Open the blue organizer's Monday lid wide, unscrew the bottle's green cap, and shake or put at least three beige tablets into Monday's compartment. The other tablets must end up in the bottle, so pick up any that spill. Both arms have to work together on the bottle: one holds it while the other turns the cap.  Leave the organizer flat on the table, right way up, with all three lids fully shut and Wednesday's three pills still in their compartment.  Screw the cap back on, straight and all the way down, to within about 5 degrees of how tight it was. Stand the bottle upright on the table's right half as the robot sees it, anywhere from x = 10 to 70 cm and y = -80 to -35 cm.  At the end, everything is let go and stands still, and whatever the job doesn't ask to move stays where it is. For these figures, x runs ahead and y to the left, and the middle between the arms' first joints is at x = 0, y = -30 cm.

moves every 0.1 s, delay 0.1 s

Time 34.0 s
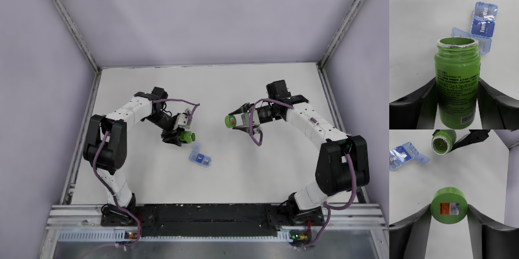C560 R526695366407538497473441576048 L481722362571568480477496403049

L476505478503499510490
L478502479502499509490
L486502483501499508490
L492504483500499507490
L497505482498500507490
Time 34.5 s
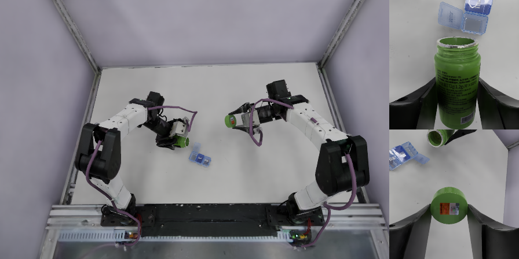C560 R526695366407538497473440575048 L474725359562578487478501402049

L499504482498500507490
L501502482498500506490
L500502481497499506490
L499502481497499506490
L499500483496499504490
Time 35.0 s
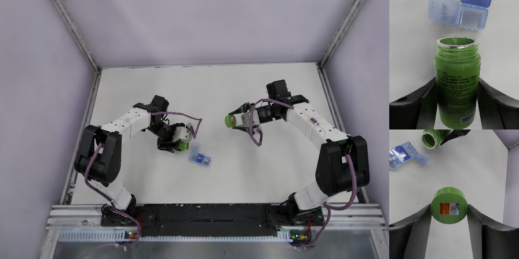C560 R526695366407538497473440576048 L474729358554583490478502402049

L499498484496499502490
L498496486496499500490
L499495486496500499490
L499494485495500499490
L499494485495500499490
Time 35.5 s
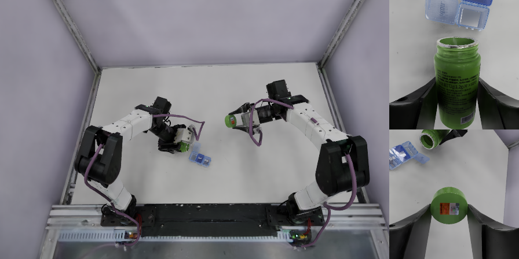C560 R526695366408538498473440576048 L474730357551585491479503402049

L499495485495500499490
L500497486495501499490
L501499489496501499490
L502500493497501499490
L503500497
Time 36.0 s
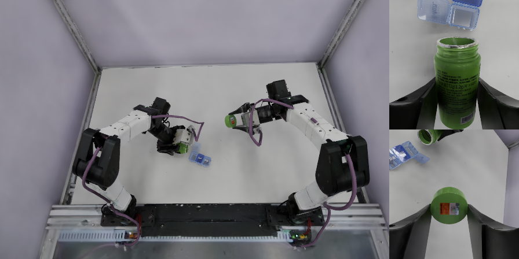C560 R526695366408538498473440576048 L473728354551585489479500402049

L502500499
hold
hold
hold
hold
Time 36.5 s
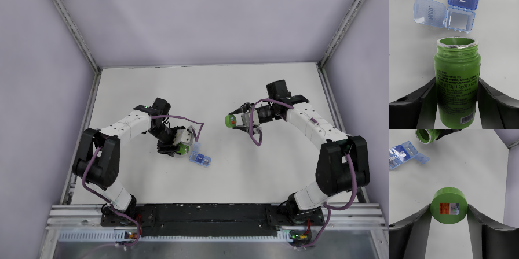C560 R526695366408538498473440576048 L474728353552584488479499402049

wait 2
L501501499501499505490
L502502497502499510490
L502503496503498515490
L499503499505497518490
L496501504506496519490
L494499508507495518490
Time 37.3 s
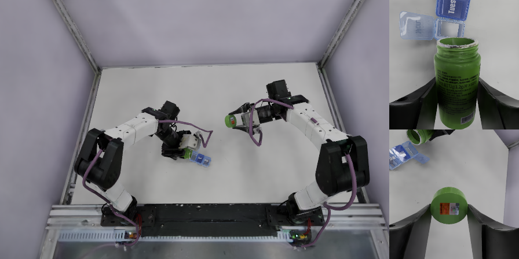C560 R526695366408538498473440576048 L477729349543589487476497403049

L494497512507495517490
L494496513507496515490
L494496512506496515490
L494497510505497515490
L494497509504497515490
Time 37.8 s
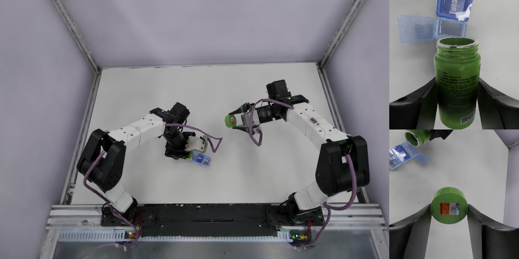C560 R526695366408538498473440576048 L477728350530595492478499402049

L494497510505497515490
L493496510505497515490
L493496509505497514490
L494496509504497513490
L494496509504497512490
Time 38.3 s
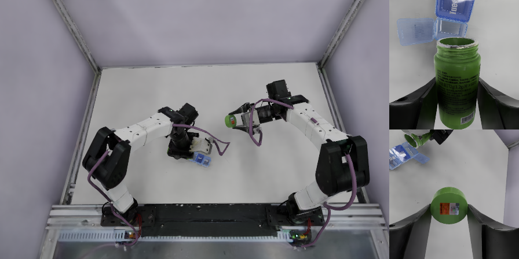C560 R526695366408538498473440576048 L478728350518598495478499402049

L494497509504497511490
L494497509504498511490
L494497509504498511490
L495496509505498510490
L495496509505498510490
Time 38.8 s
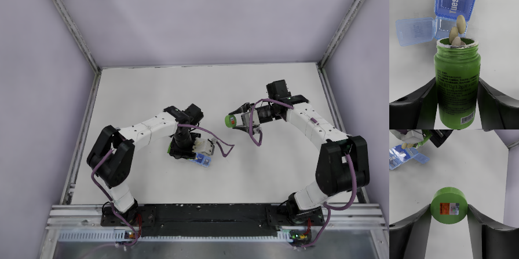C560 R526695366408538498473440576048 L478727350510599496479498402049

L495496509505498510490
L495496510504498509490
L495497510504498507490
L494498509503499506490
L494498509503499505490
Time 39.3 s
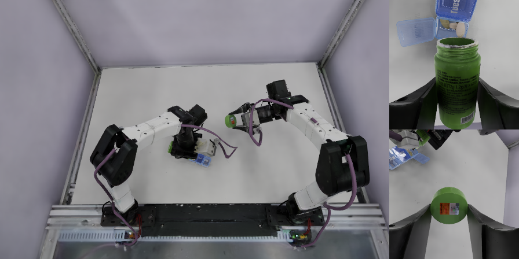C560 R526695366408538498473440576048 L478726350505600497480499402049

L495498509503499505490
L496498508503499504490
L497499505502499503490
L497500503
L499500501
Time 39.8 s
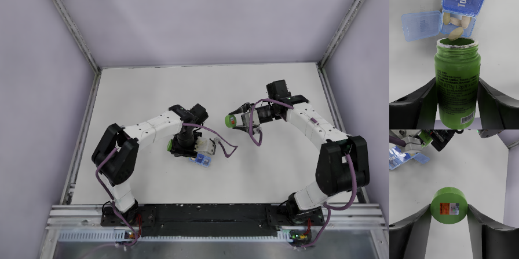C560 R526695366408538498473440576048 L477726352501600500480500402049

hold
hold
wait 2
L500501500499500495490
L500501500498500490490
L500502499496501483490
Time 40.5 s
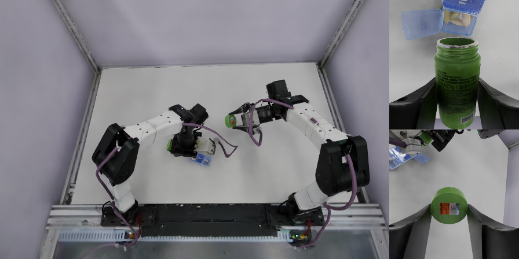C560 R526695366408538498473440576048 L476726352501600500481500402049

L499502499496501478490
L500497499496502473490
L503494500497504470490
L507491502497505471490
L508490502498506473490
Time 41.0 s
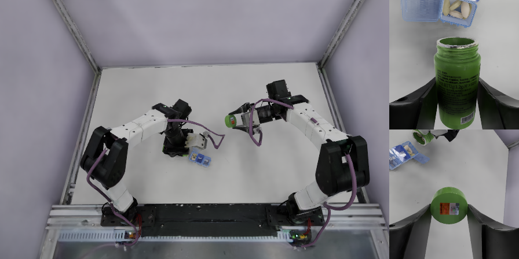C560 R526695366408538498473440576048 L472727352522597494486497401049

L510488503498506473490
L509486503497506471490
L517484506496507469490
L527482509494508469490
L542482511492509470490
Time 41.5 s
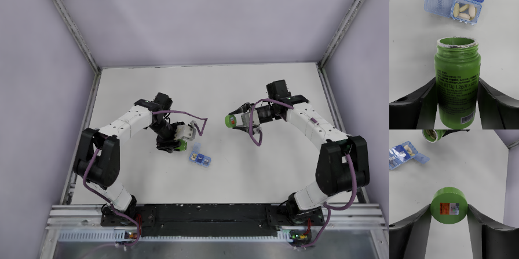C560 R526695366408538498473440576048 L472723356547587489485496401049

L552482514491510471490
L546486509491508476490
L546485505491508478490
L547484505490507479490
L551483506490508479490
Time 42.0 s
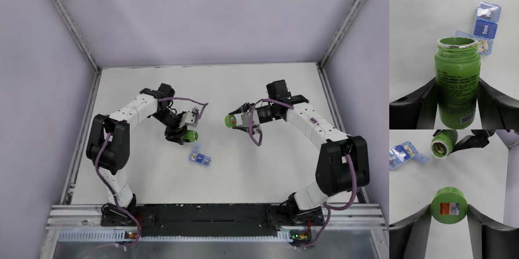C560 R526695366408538498473440576048 L485721363565573478478491403049

L554484506489508478490
L552484505488508479490
L549483503488507480490
L538484500490506483490
L532481494492505485490
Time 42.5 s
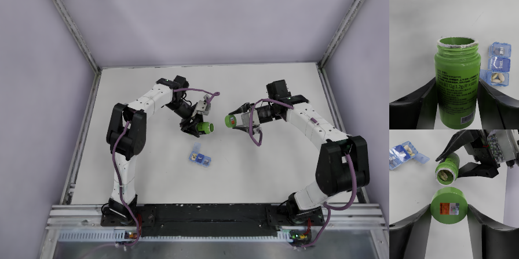C560 R526695366408538498473440576048 L502719370574559466469485406049

L528479491493504487490
L527478492495503488490
L526480492495503489490
L522483492494502491490
L519486493494501492490
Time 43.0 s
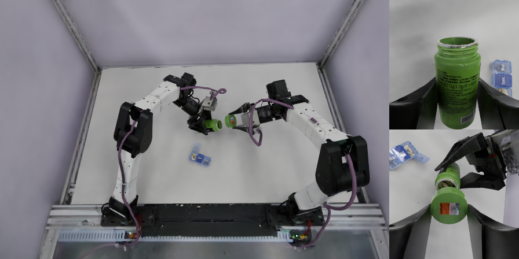C560 R526695366408538498473440576048 L510715370576552462464485408049

L517487493494501492490
L516487493494501492490
L517486495495502492490
L516486495495502492490
L513488493495501492490
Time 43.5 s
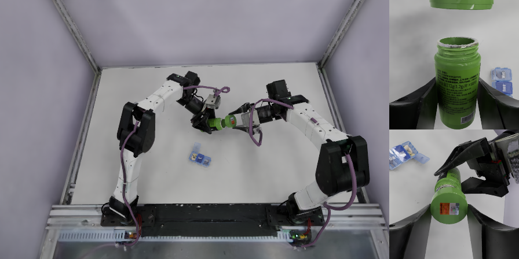C560 R526695366408538498473440576048 L513713370577550461464484408049

L510490492495501493490
L508490492495501493490
L508491492496501493490
L508491492496501493490
L507492493497501494490
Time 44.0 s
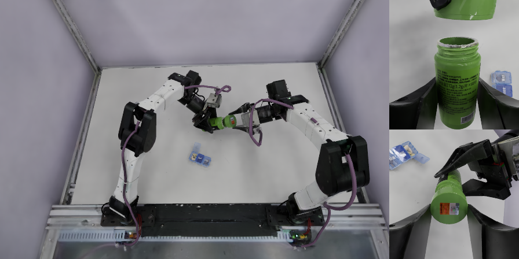C560 R526695366408538498473440576048 L515712370578548460463483409049

L505494494498501495490
L503496496499501497490
L501497499
L500497500
L500498501
